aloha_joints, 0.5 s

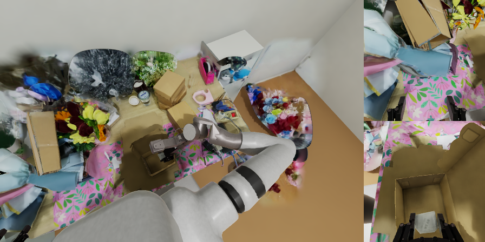R joints -6 64 -19 -132 19 38 46, 264 -104 95, 13 63 -77, 98 -20 -1, 37. L joints 63 31 -79 -129 -42 40 -61, 261 426 255, 74 -35 -58, -40 -91 3, 70. Camera 73 -107 861, 36 -22 -91, -53 -85 0
[1.096, 0.540, -1.386, -2.258, -0.733, 0.700, -1.063, 1.00, -0.106, 1.116, -0.336, -2.306, 0.336, 0.669, 0.795, 0.53]

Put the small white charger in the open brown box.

[1.096, 0.540, -1.386, -2.258, -0.733, 0.700, -1.063, 1.00, 0.256, 0.951, -0.775, -2.207, -0.014, 0.928, 0.942, 0.38]
